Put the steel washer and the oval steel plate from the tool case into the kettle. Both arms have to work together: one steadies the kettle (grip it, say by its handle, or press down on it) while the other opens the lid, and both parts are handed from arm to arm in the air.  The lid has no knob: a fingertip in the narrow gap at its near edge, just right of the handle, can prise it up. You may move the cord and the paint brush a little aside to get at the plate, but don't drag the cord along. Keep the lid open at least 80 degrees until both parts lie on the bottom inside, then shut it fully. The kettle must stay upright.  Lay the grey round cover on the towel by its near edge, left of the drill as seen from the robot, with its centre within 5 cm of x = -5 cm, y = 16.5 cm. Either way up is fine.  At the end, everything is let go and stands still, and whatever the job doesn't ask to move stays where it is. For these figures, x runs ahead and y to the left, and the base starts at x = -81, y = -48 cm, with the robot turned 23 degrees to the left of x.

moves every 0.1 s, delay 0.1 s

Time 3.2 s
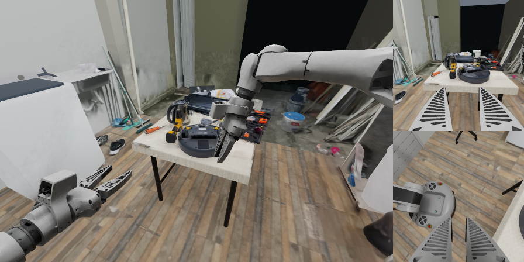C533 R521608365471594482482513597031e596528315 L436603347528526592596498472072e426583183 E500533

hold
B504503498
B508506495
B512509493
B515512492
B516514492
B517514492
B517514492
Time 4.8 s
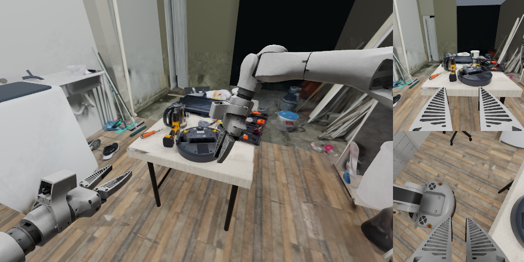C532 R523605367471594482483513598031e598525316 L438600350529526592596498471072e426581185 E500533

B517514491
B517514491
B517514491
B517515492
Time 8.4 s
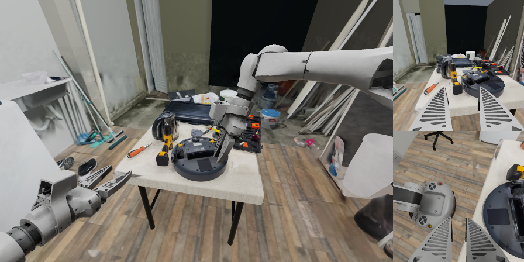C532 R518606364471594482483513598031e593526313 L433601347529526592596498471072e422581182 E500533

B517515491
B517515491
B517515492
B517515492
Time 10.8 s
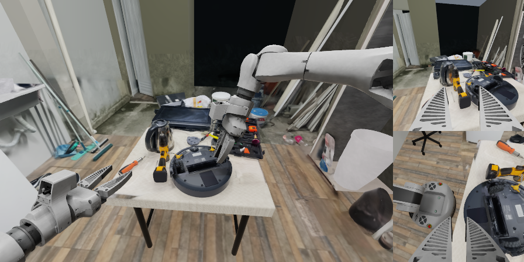C533 R521606366471594482483513598031e596526315 L436601349529526592596498471072e425581184 E500533

B517515492
B517515492
B517515491
B517515491
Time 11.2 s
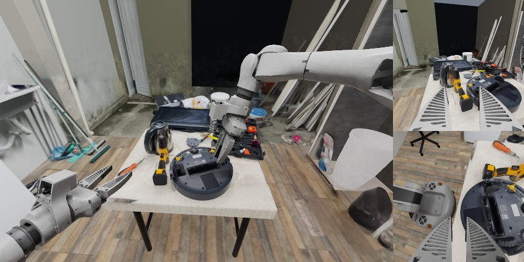C533 R522607369471594482483513598031e597527317 L437602351529526592596498470072e425583187 E500533

B517515491
B517515491
B517514492
B517514492
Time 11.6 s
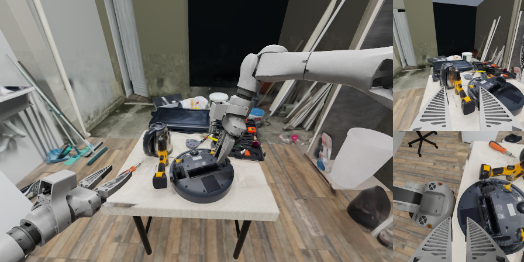C532 R521606366471594482483513598031e596526314 L436601349529526592595498470072e424581185 E500533

B517514492
B517515491
B517515491
B517515491
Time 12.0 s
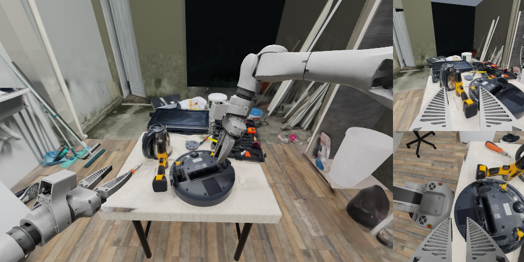C533 R521608366471594482483513598031e596527315 L436602349529526592595498470072e424583185 E500533

B517515491
B517515492
B517514492
B517514492
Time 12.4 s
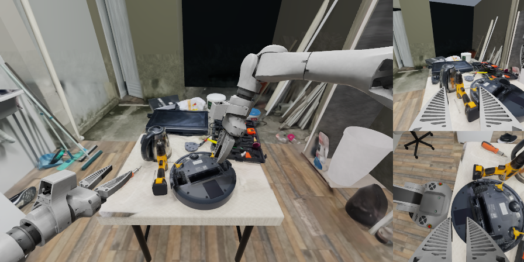C533 R520610365471594482484513598031e594530313 L435605349530526592595498470072e422585184 E500533

B517514491
B517515491
B516515491
B516515491
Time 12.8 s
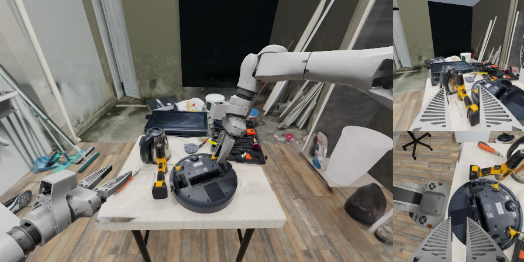C532 R522606366471594482484513598031e596525314 L437600349530526592595498470072e424581185 E500533

B516515492
B517515492
B517515492
B517514491
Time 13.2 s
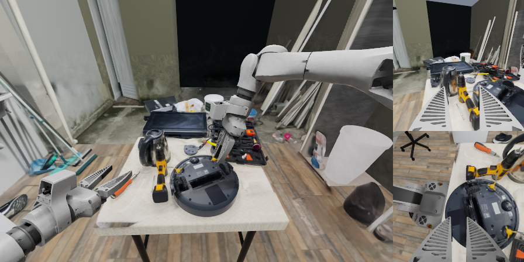C533 R524608365471594482483513598031e598528314 L438603348529526592596498471072e427583183 E500533

B517514491
B517514491
B518512494
B519510497
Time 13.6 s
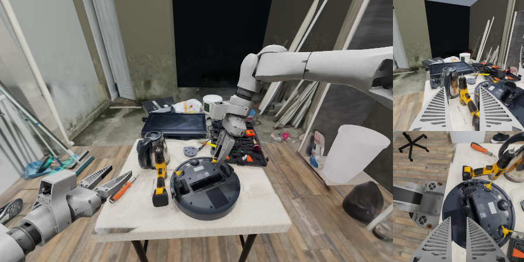C533 R520606366471594482483513598031e594526315 L435601349529526592596498470072e423581185 E500533

B519508498
B520506499
B520505499
B521504500
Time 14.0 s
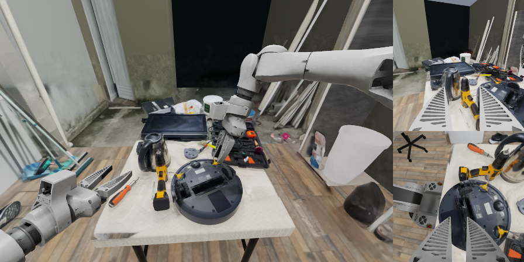C532 R521608367471594482483513598031e596528316 L436603349529526592596498471072e424583185 E500533

B521503500
B522503500
B522503500
B522503500
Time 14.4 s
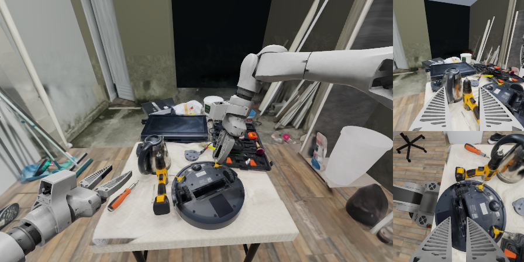C533 R521608367471594482483513598031e596528316 L436603350529526592595498470072e424583186 E500533

B522503500
B522503500
B521503500
B521502500
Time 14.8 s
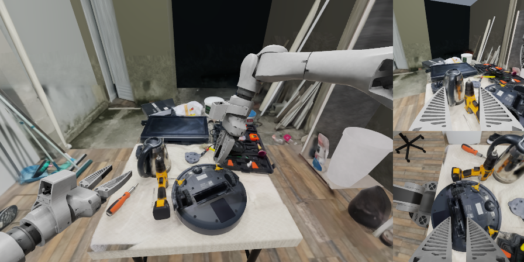C533 R527609365471594482482513598031e602529314 L442604348528526592596498471072e431584183 E500533

B521502500
B521502500
B522503500
B522503500
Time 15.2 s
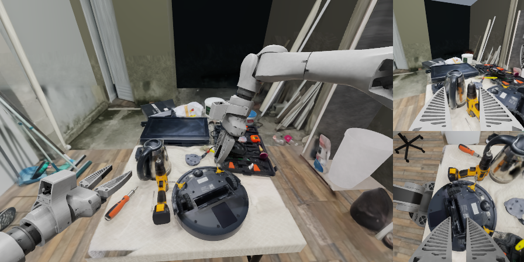C533 R523607367471594482482513597031e598527316 L438602349528526592596498471072e427583185 E500533

B522503500
B522503500
B522503500
B522502500
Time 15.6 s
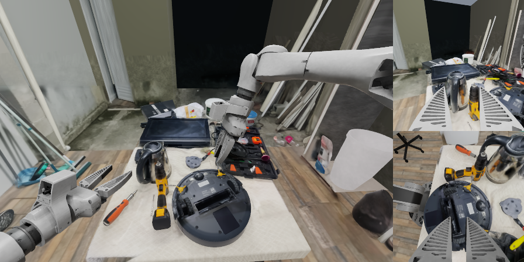C532 R521604367471594482482513598031e596523317 L436599350528526592596498471072e425579185 E500533

B522502500
B522502500
B521503500
B521503500
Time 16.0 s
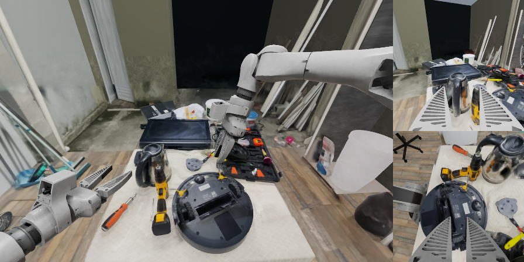C533 R523607367471594482483513598031e598526316 L438601349529526592596498471072e426582185 E500533

B521503500
B521503500
B522502500
B522502500
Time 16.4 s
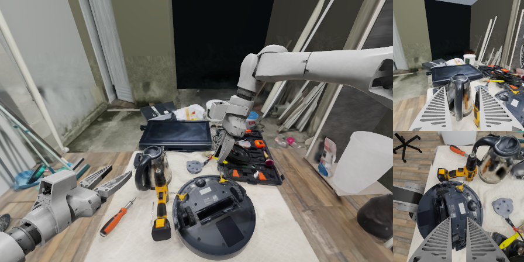C533 R521606366471594482484513598031e595526315 L435601350530526592595498470072e422581185 E500533

B522502500
B522503500
B522503500
B517502500
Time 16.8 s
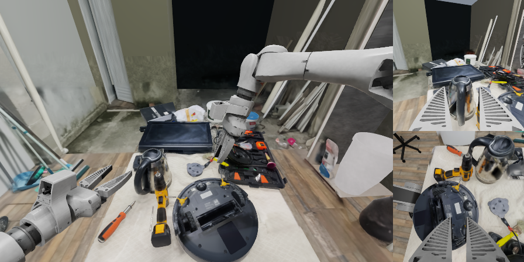C533 R522608370471594482483513598031e597528319 L437603353529526592596498471072e426583188 E500533

B512501500
B507500500
hold
hold
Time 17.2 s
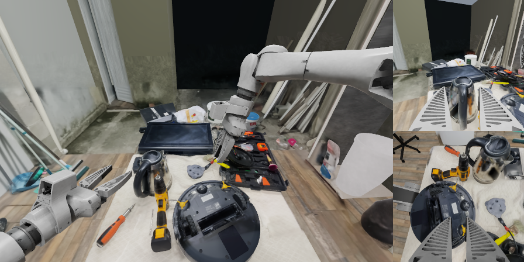C533 R521607366471594482483513598031e596527315 L436602348529526592596498471072e424582184 E500535

hold
E499585
E499585
E500545
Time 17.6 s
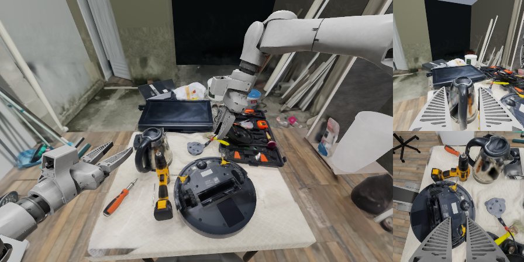C541 R522605363471594482482513598031e597524313 L437600346528526592596498471072e426580181 E500543

E500508
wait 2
B507499500
B511498500
B516497500
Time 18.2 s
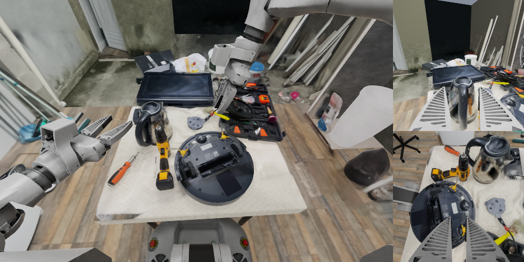C549 R522602365471594482484513598031e596522314 L436597349530526592595498469072e423577185 E500549

B519496500
B521496500
B521495500
B521495500
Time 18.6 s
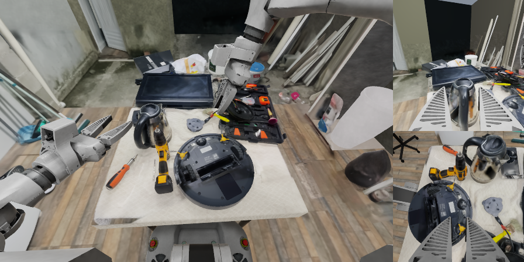C549 R521605367471594482483513598031e595525316 L436600350529526592596498470072e424581186 E500549

B521495500
B521495500
B521496500
B521496500
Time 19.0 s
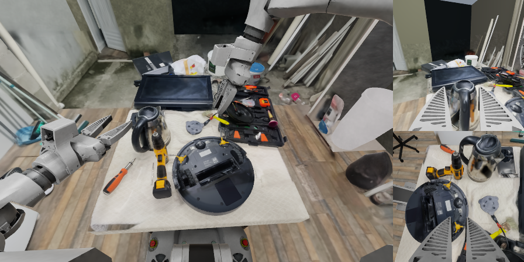C549 R522602365471594482483513598031e597522313 L437597347529526592595498470072e425577183 E500549

B522496500
B522496500
B522495500
B522495500
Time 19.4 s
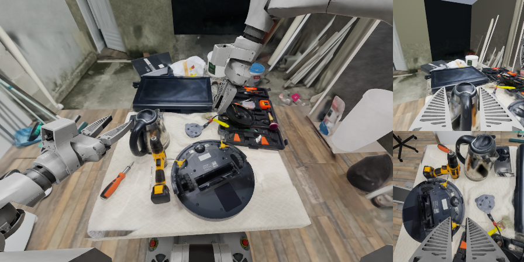C549 R519602368471594482483513598031e593522317 L433597351529526592596498470072e422577186 E500549

B521495500
B521495500
B516496500
B512497500
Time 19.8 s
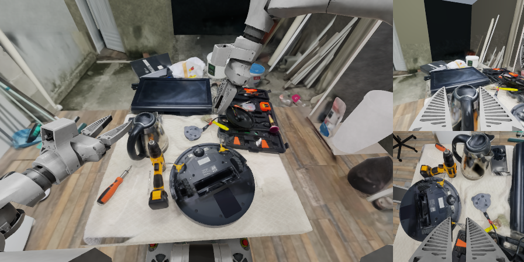C548 R524601368471594482484513598031e597520315 L438595352530526592595498469072e424576187 E500549

B507498500
hold
hold
hold
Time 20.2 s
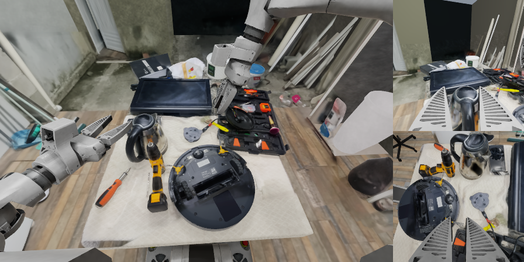C550 R521604364471594482483513598031e594524313 L435599348529526592595498470072e422578182 E500549

hold
R486500499499505503500 L499509489494501502500
R472499498497509506500 L498517478489501504500
R458500495496513509500 L500526468484503505500
R451501494495515511500e496509502 L500530463481503506500
R447503492494516512500e496515501 L500529465482503506500
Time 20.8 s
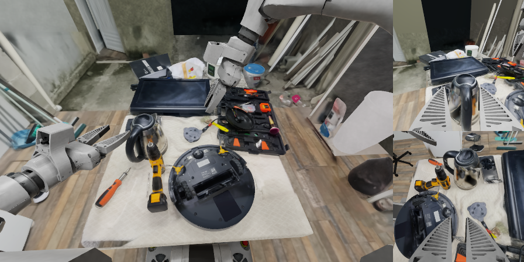C550 R505603364456589484498517599031e593528314 L433607337528545585595499469072e418573180 E500549

R445502494494517512500 L501525469484503505500
R444503491494517513500 L501515482491502503500
R445506490493517512500 L503505493497501501500
R449507490493517512500 L502501498
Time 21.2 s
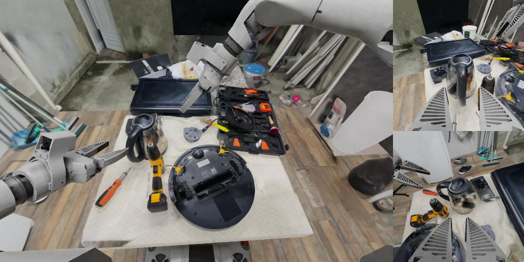C550 R481601363437577492519524595031e591536314 L433614329528557577594499467072e414569180 E500549

R450507490493516511500
R458508490494513509500 Le495495499
R463507491495510508500e489536493 Le495494499
R478503493498505505500e493525495
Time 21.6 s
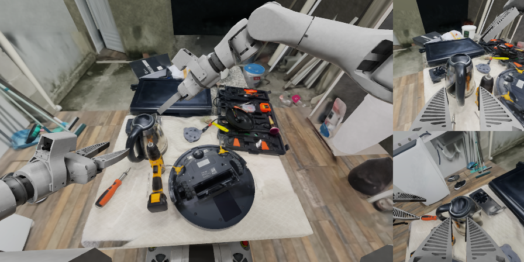C550 R463601362426567502533534588031e588548313 L434614329528557577594499466072e413568179 E500549

R493507491
R500503495
hold
hold
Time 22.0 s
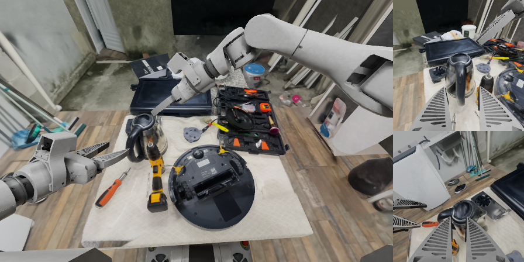C550 R461603360425566502533535587031e587552312 L433614329528557577594499466072e413568179 E500549

hold
hold
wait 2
L502505505
L504510509
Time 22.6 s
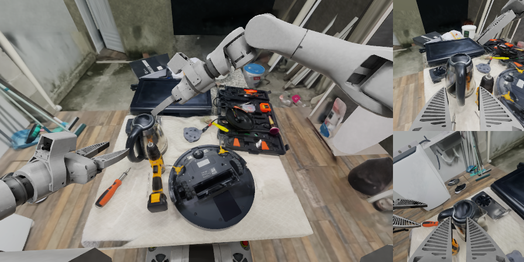C550 R461603360425566501533535587031e587552312 L434615330528557577594498466072e412568180 E500549

L505513514
L505515517
L505515518
L505515519
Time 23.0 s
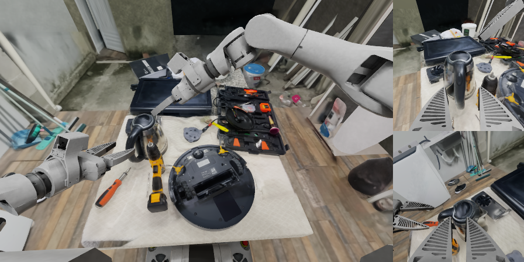C550 R461603360425566501533536587031e587552312 L436621335528558577594498466072e410572185 E500549

L505513518
L504512516
L503509513
L502507511
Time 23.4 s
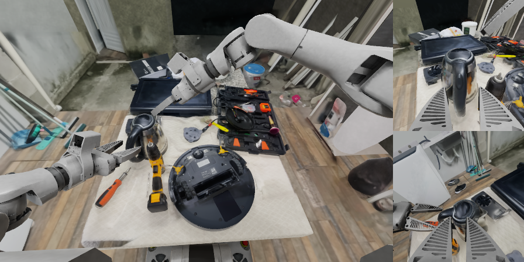C550 R461603360425566501533536587031e587552312 L438627341528558577594498466072e407576191 E500549

L501503507500500500494
L499501503500500500494
L499501501500500500488
L500501500500500500488
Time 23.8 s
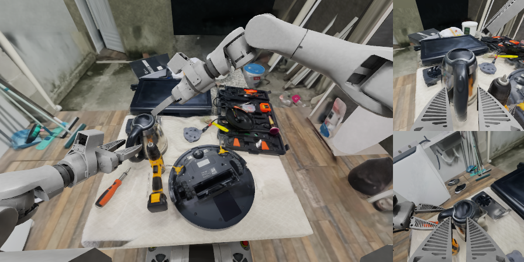C550 R461603360425566501533536587031e587552312 L438628343528557577594498467061e407577193 E500549

L501500500500500500488
L501500500500500500488
L501500500500500500488
L500500500500500500488
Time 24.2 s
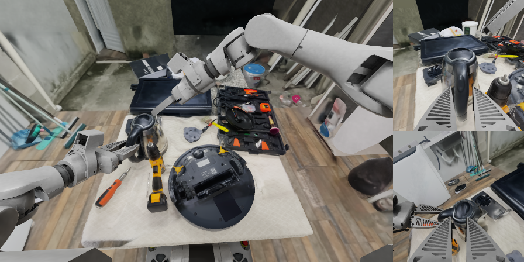C550 R461603360425566501533536587031e587552312 L438628343528557577594498467039e407577193 E500549

L500500500500500500488
L500500500500500500488
L500500500500500500494
L500500500500500500494
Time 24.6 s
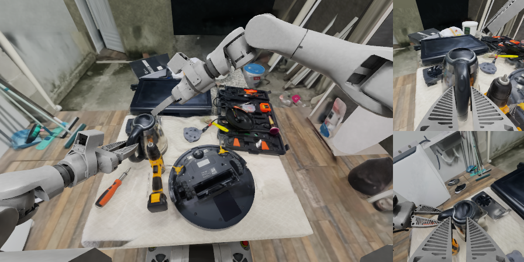C550 R461603360425566501533536587031e587552312 L438628343528557577594498467034e407577193 E500549

L500500499500500500494
L500500499500500500504
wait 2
R494502501
R488505502
R479509504
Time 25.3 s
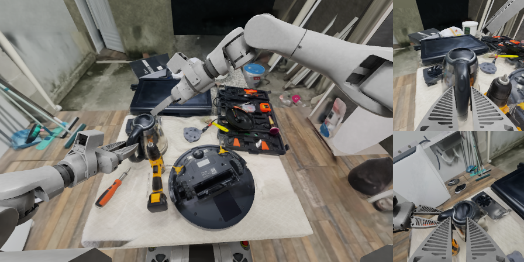C550 R460603360425566501533536587031e585553312 L438628343528557577594498467034e407577193 E500549

R473513506
R471514506500501500500
R473515505
R480517503
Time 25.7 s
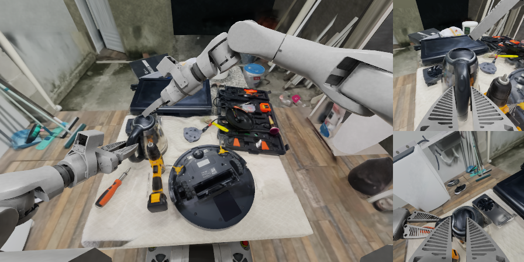C550 R450608362425566502534536587031e577555314 L438628343528557577594498467034e407577192 E500549

R485518502
R490516501
R493515500
R496512500
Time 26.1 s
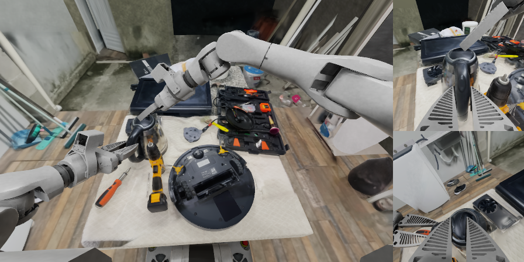C550 R446613363425566502534536587031e573557314 L438628343528557577594498467034e407577192 E500549

R498510500
R498506499
R498504497
R498503494
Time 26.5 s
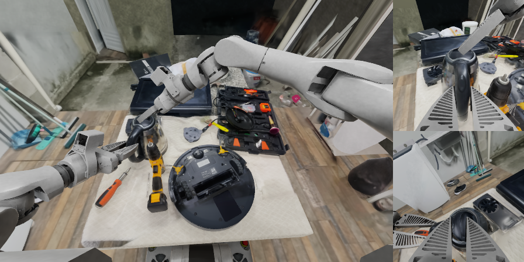C550 R445615363425566502534536587031e573558313 L438628343528557577594498467034e407577192 E500549

R498502491
R498499492e498507497
R497497493e497506498
R498499492
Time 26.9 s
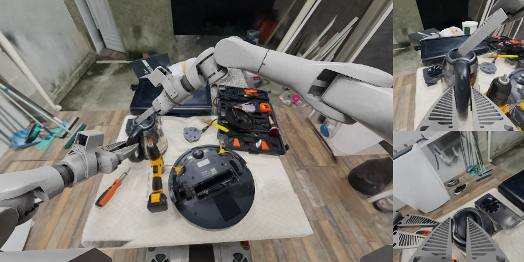C550 R444615360425566503535536587031e573559313 L438628343528557577594498467034e407577192 E500549

R497495492
R497493490
R497494490
R497496490503499498500
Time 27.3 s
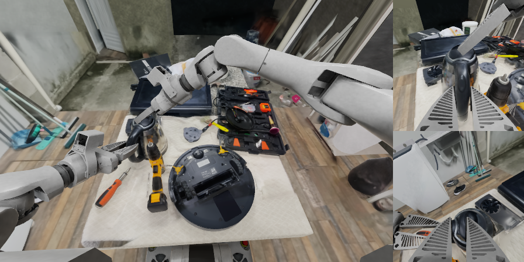C550 R444612359425567504535535587031e573560312 L438628343528557577594498467034e407577192 E500549

R497496490507499497500
R496497489510498496500
R496497489511498496500
R496498489511498496500
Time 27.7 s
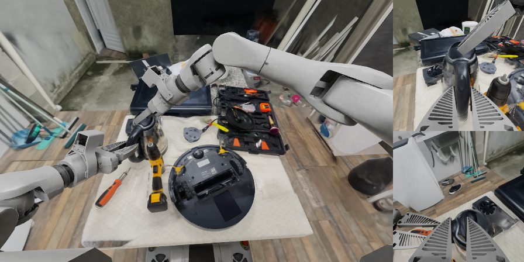C550 R443611358430570513537520591031e573560312 L438628342528557577594498466034e407577192 E500549

R496498489511499496500
R496499491509499497500
R497501492507499497500
R498503494503499498500
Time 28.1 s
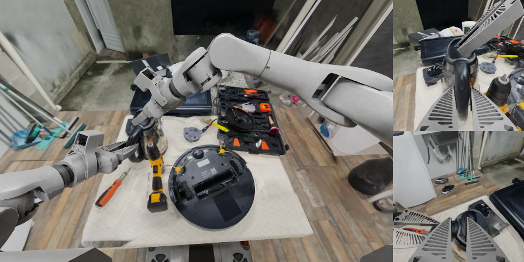C550 R443610356433570523537506593031e573561312 L438628342528557577594498466034e407577192 E500549

R498503494
R498503495
R499503495
R499503495
R499503495
R499503495
R499503496
R499503496
R499503496
R499503496
R499503496
R499503496
R500500498500499499500
R501498500501499499500
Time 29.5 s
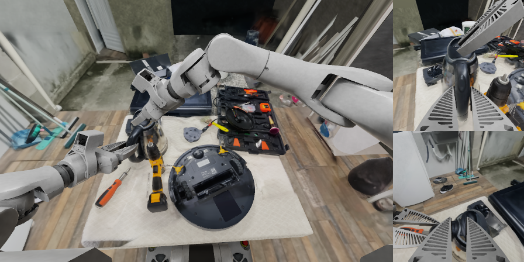C550 R442610356433571523537505593031e573561312 L438628342528557577594498467034e407577192 E500549

R501491501502499499500
R502485503503500499500
R504480510503500502490
R506477515503500505490
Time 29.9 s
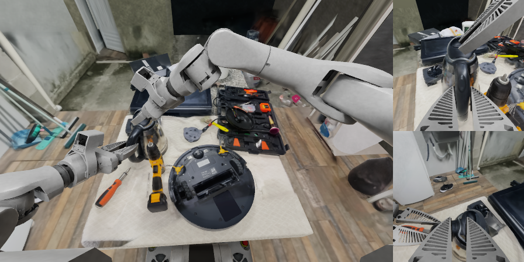C550 R443607355433571523535503593026e575559312 L438628342528557577594498467034e407577192 E500549

R512480528504501508481
R515484534504501510486
R517494538497502510495
R516500539492502510505
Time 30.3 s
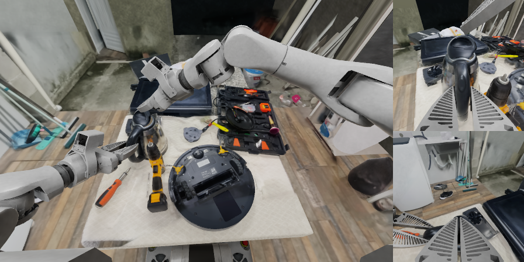C550 R447602364425562523534507594002e581559311 L438628342528557577594498467034e407577192 E500549

R515512538494503507500
R512522531497502504500
R507529517
R503528509
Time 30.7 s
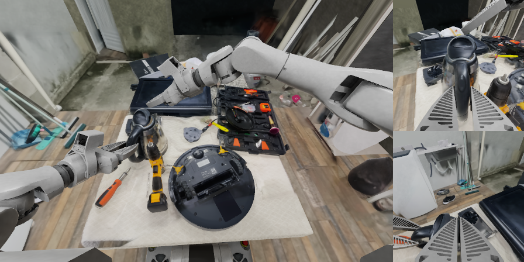C550 R452609375421559520535516592002e583562308 L438628342528557577594498467034e407577192 E500549

R498521498e497517492
R496514492e497515492
R495504488
R496497489
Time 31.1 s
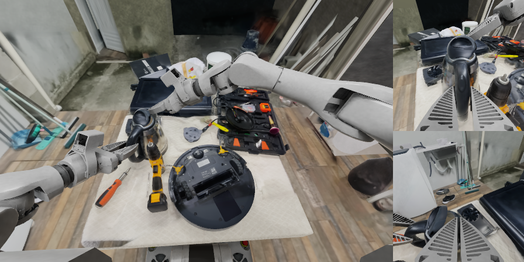C550 R450615372421559520535516592002e583566306 L438628342528557577594498467034e407577192 E500549

R497489491
R496487490
R496486490
R496486490
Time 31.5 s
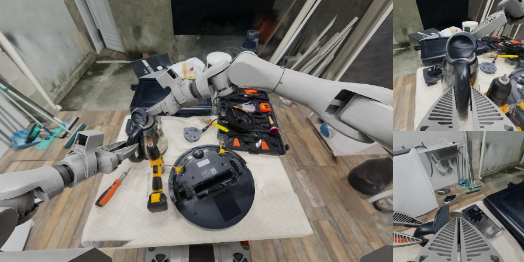C550 R448611367421558520535516592002e583567306 L438628343528557577594498467034e407577192 E500549

R496488489
R496489488502501499500
R496491487506501496500
R495493487509500494500
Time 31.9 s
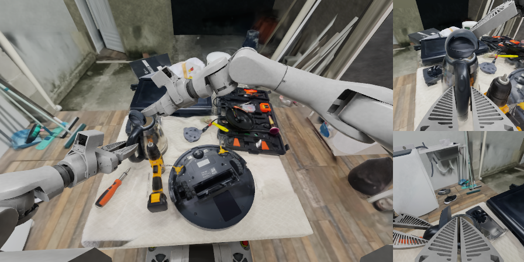C550 R447608362423560523537512592002e583567306 L438628343528557577594498467034e407577192 E500549

R494493489508499495500
R495494493506499496500
R498497497504500498500e495503500
R499498499e497504498
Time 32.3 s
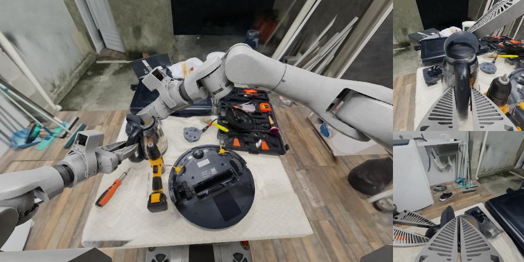C550 R445606359427562527537502593002e581566307 L438628343528557577594498467034e407577192 E500549

R499499499
hold
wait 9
R509493502 L500500500500500500490
R519486505
